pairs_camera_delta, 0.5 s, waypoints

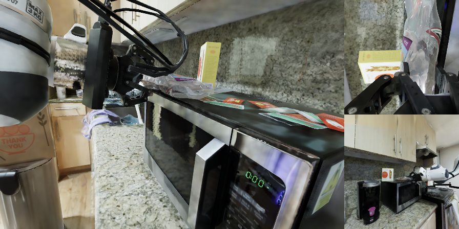R -27 -80 416, 84 6 54, -20 96 19, 38. Camera 366, 7 -96 -28

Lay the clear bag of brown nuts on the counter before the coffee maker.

position x=+2 y=-27 z=-5 rotation rx=+0.7 ry=+0.1 rz=-0.6 grip=-37
